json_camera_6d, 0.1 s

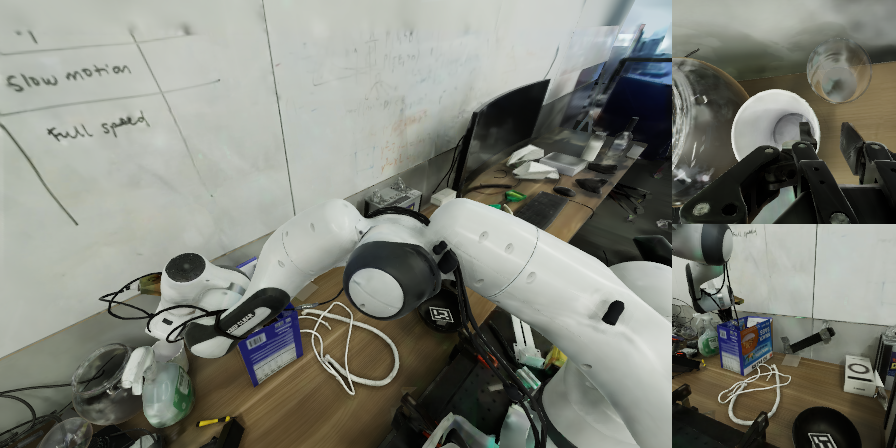R -434 297 760, -42 61 67, 78 -14 61, 24. Camera 836, -3 -80 -60
{"arm": {"position": [-0.434, 0.297, 0.760], "rotation": [-0.471, -0.778, 0.416, 0.776, -0.142, 0.614], "gripper": 0.024}}

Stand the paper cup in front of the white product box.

{"arm": {"position": [-0.443, 0.305, 0.770], "rotation": [-0.471, -0.791, 0.390, 0.772, -0.155, 0.616], "gripper": 0.024}}
